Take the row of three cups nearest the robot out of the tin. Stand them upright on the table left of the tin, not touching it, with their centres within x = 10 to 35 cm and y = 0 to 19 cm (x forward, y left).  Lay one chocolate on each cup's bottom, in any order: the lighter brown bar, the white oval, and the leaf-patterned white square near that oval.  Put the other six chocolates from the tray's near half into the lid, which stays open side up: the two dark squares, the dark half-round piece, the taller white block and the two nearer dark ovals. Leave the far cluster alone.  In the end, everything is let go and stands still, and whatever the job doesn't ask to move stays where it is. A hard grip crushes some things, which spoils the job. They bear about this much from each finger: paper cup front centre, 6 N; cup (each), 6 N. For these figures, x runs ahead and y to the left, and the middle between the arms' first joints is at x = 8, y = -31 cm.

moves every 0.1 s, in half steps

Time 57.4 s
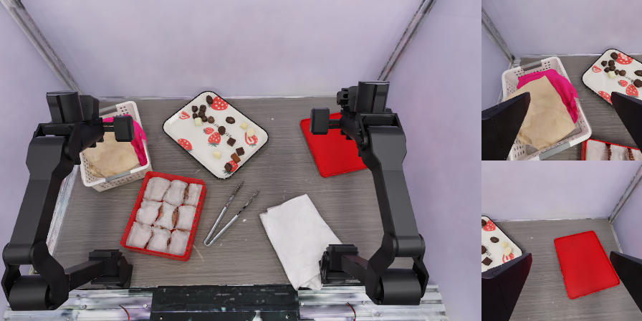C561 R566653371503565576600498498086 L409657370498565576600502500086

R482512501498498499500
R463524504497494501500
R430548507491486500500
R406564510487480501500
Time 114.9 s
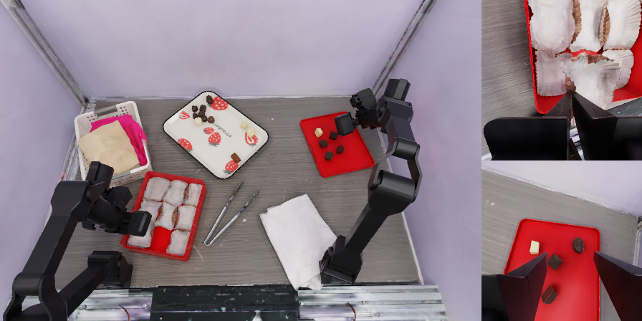C561 R592696401479578560593496537050 L420702308525597495595475483001

L392504512500494496500
L389514511500494496500
L389522511500494496500
L417544510501494498500
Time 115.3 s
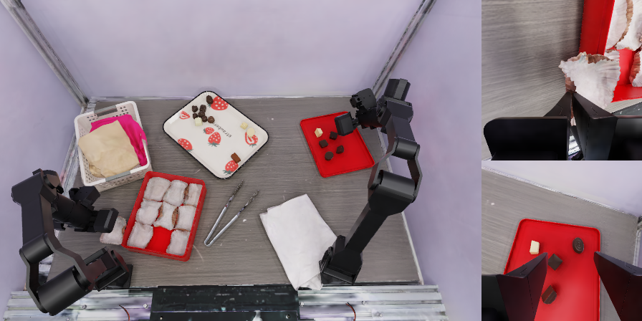C561 R592696401479578560593496537050 L399706310529596496595471487001

L442566508501496498500
L475566502
L491552500
L500538500
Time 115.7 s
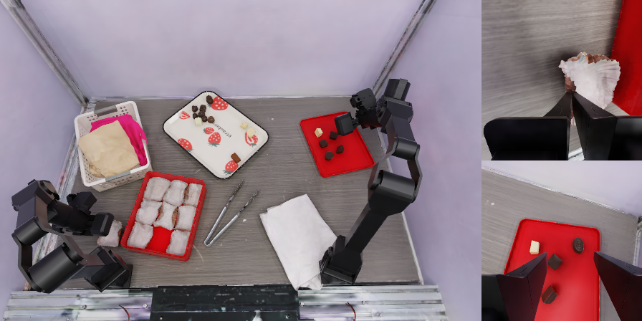C561 R592696401479578560593496537050 L393718311530595496595470488001

L498530499
L500520500
L500516500
L500508500
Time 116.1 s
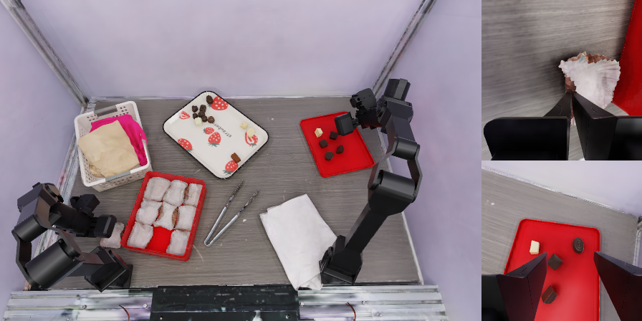C561 R592696401479578560593496537050 L393722311530595496595470488001

hold
hold
hold
L500500500500500500514
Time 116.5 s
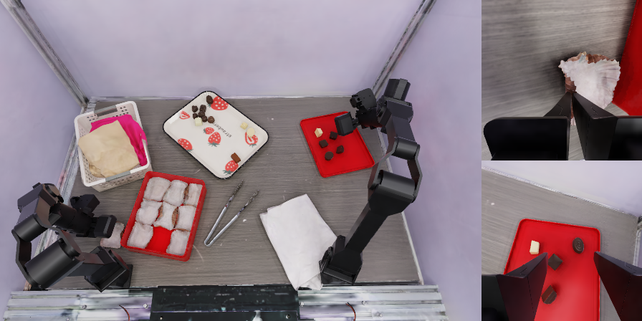C561 R592696401479578560593496537050 L393722311529596496595470488004

L500500500500500500513
L500500500500500500506
hold
hold
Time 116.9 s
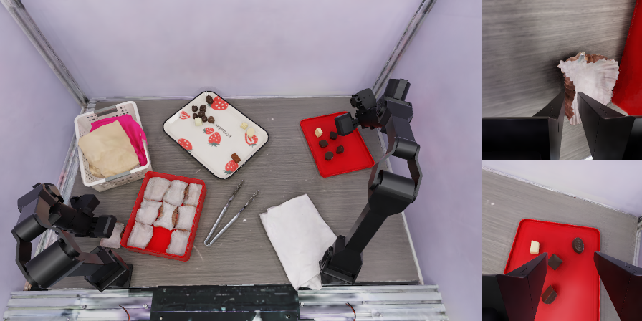C561 R592696401479578560593496537050 L393722311529596496595470488013

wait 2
L500476500
L500452500
L534424497502500520500
L567406492504500541500
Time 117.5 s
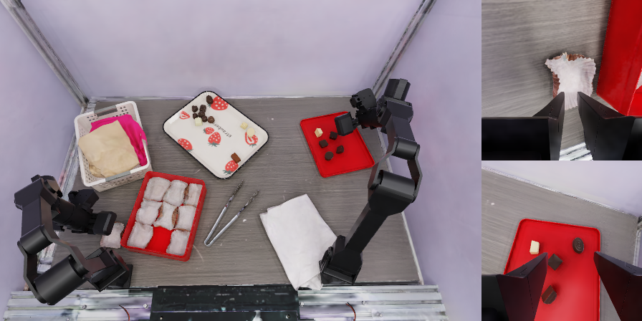C561 R592696401479578560593496537050 L398711311521598498597479487013

L585436491502500551500
L572474490506498546500
L567494492504500545500
L565492491508500543500
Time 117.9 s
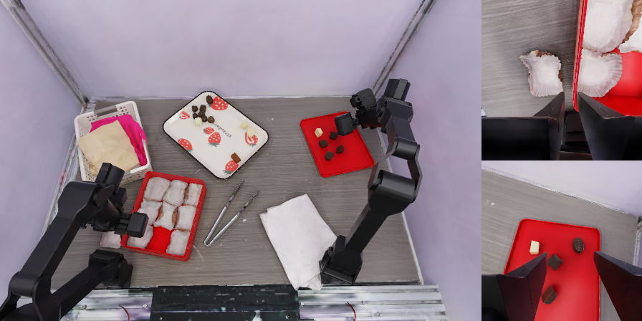C561 R592696401479578560593496537050 L413704309488599500598512486013

L585506491509502550500
L560510493507498534500
L576520491507500540500
L557532494504502532500
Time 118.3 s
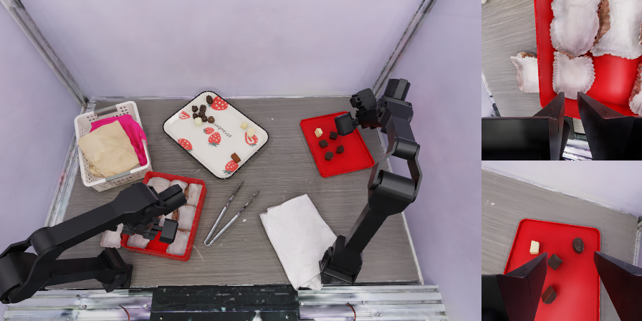C561 R592696401479578560593496537050 L428707308461592505591539487013

L539544495506500522500
L509528500501498507500
L503510499
hold
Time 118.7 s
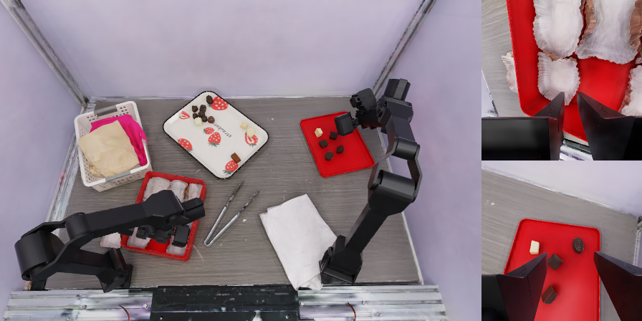C561 R592696401479578560593496537050 L431712307455589506588545488013

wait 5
L496512500500502500500
L489526500500504500500
L487532501499504502500
L487532501500504500500
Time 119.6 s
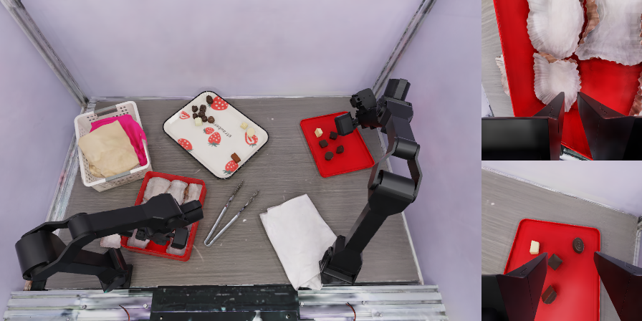C561 R592696401479578560593496537050 L429717307455589507588546486013

L488526502
L492520503
L495514502
L496512500
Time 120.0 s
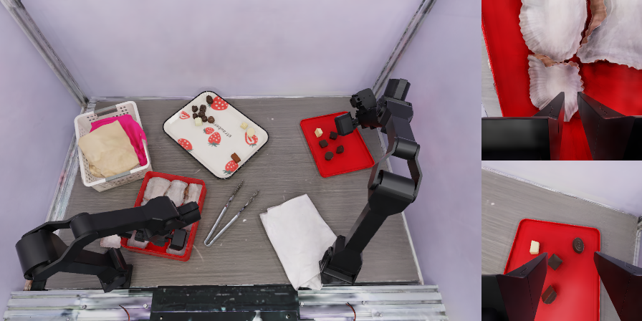C561 R592696401479578560593496537050 L427721307455589507588545486013

L496506500
hold
hold
hold
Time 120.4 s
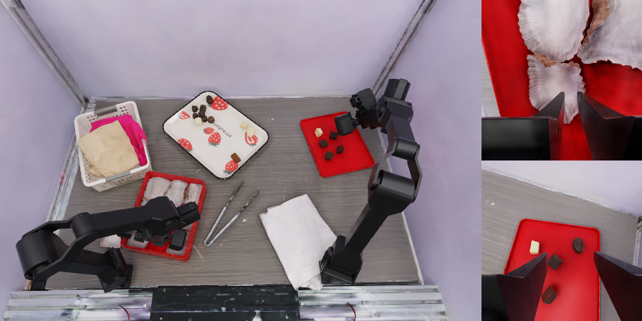C561 R592696401479578560593496537050 L427721308455589507588545486013

L503500499500502500491
L500498500500500500491
hold
L500500500500500500505
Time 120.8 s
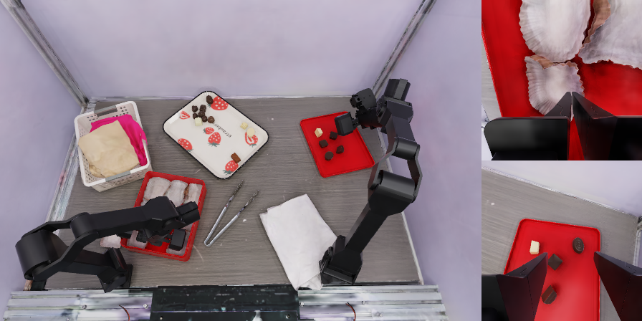C561 R592696401479578560593496537050 L427721308455589507588545486001

hold
hold
hold
hold
L502488501
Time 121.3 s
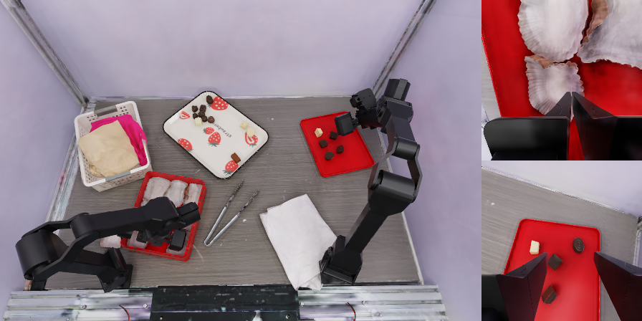C561 R592696401479578560593496537050 L427721308455589507588545485001

L504478502
L508454501
L508438501
L510432502
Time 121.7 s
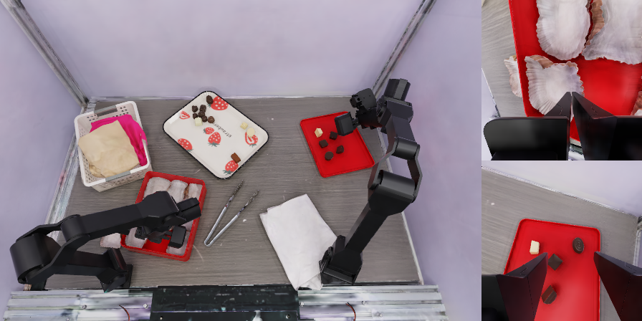C561 R592696401479578560593496537050 L429711308455589508588546485001

L510432502
L504460500
L501486498
hold
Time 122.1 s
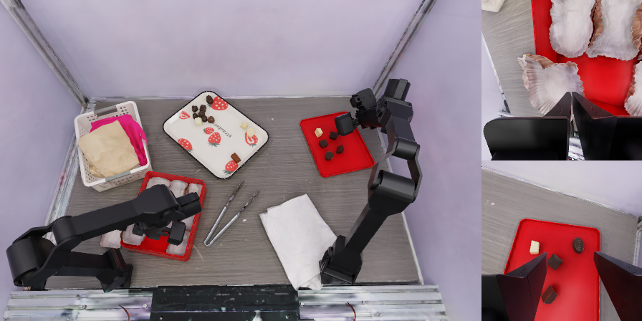C561 R592696401479578560593496537050 L430704308455589507588546485001

hold
hold
hold
L493492501
L482484501
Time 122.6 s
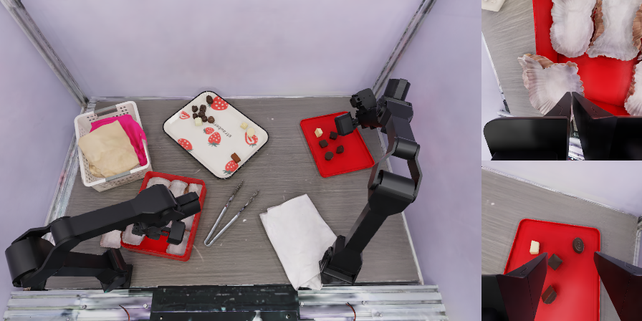C561 R592696401479578560593496537050 L429703308455589507588545485001

L453486503500492500500
L426492505500484500500
L402498505500472500500
L391500505499462497500
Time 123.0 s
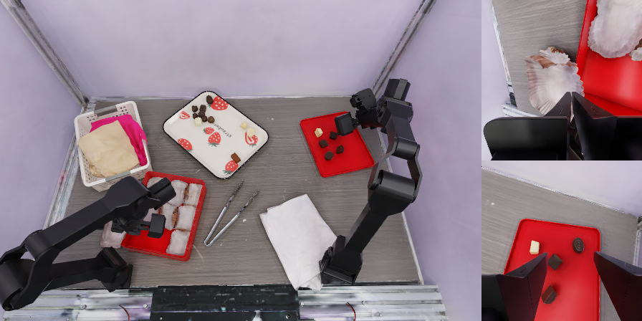C561 R592696401479578560593496537050 L413702309455589500589545499001

L385502504499454497500
L384502506501452498500
L386508507503452499500
L387514505501452498500
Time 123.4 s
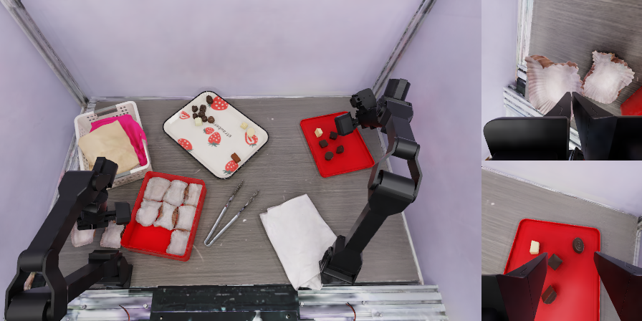C561 R592696401479578560593496537050 L389703310460590485586543529001

L413542504501462498500
L437564503501470498500
L469566502500482500500
L487556501500490500500
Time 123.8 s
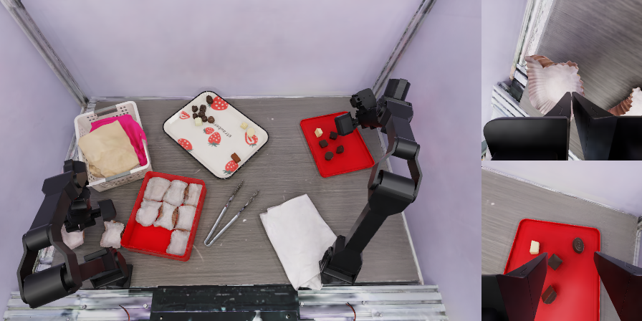C561 R592696401479578560593496537050 L378714311464591479579542544001

L500542500
L500532500
L500520500
L499516497
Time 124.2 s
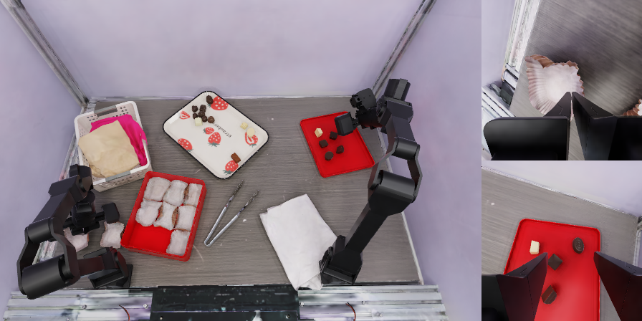C561 R592696401479578560593496537050 L378720310464591478579542545001

L500508500
hold
hold
hold
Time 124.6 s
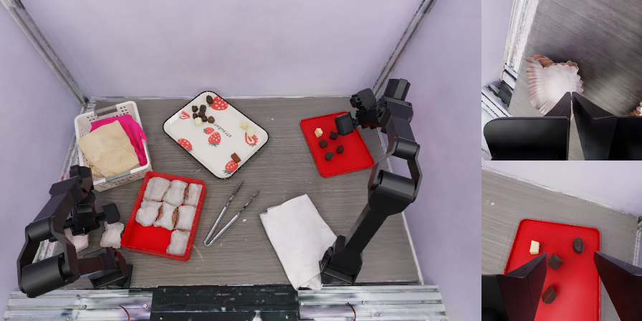C561 R592696401479578560593496537050 L378720310464591478579542545001

L500500500500500500513
L500500500500500500513
L500500500500500500507
hold
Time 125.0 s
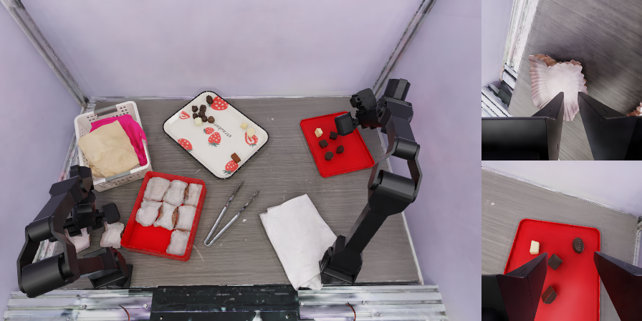C561 R592696401479578560593496537050 L378720310464591478579542545015

hold
hold
L502480501
L503460499
L531432498505510489500
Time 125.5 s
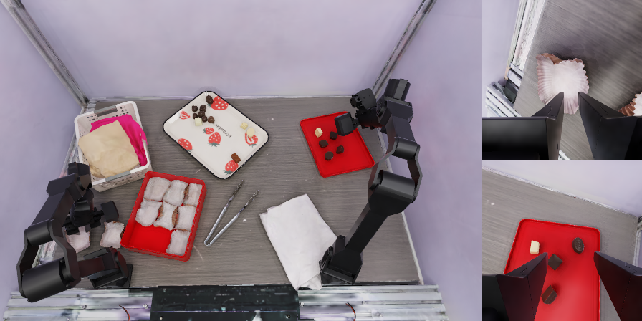C561 R592696401479578560593496537050 L379715311464591479579541545015

L561418494511518481500
L602436492516530463500
L625460489519540452500
L639482491519548441500
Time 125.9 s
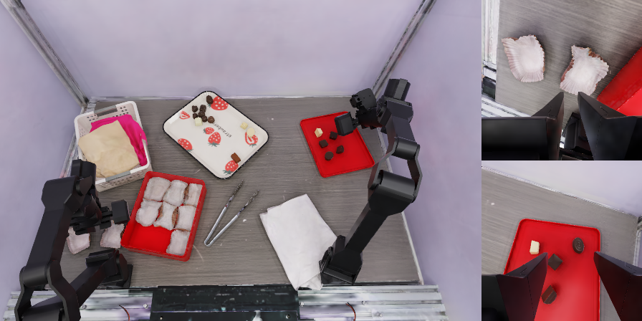C561 R592696401479578560593496537050 L400704309488599495595513528015

L642492490516552437500
L641502487507550438500
L642506485503548438500
L631520485499540447500
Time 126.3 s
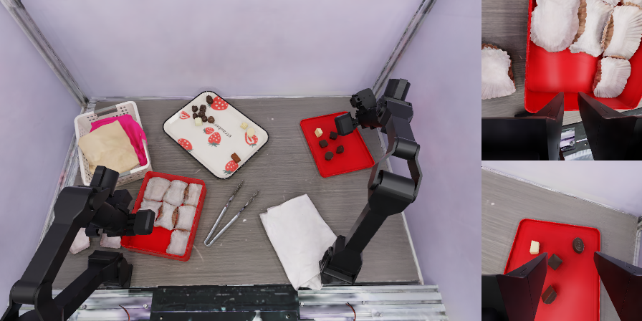C561 R592696401479578560593496537050 L428704306529596497595471494015

L618532488496532459500
L575538493497518477500
L537538496498508488500
L512524498
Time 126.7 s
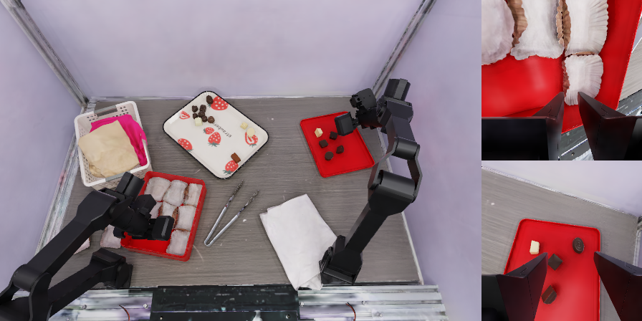C561 R592696401479578560593496537050 L441711305542590492589457485015

L503508497
hold
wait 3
L507514499
L514526497503498499500
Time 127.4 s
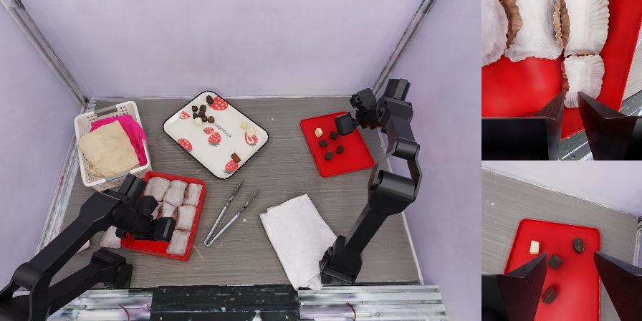C561 R592696401479578560593496537050 L442713305543590492589456484015

L517534496
L515534496499496497500
L512528497
L510524498
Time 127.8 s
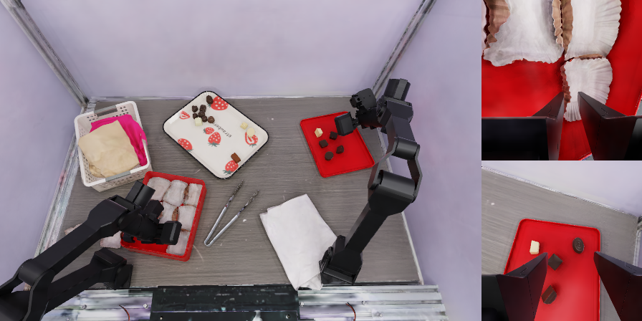C561 R592696401479578560593496537050 L445719304544589493588455486015

L507516499
L504514500
L500508500
L501504498
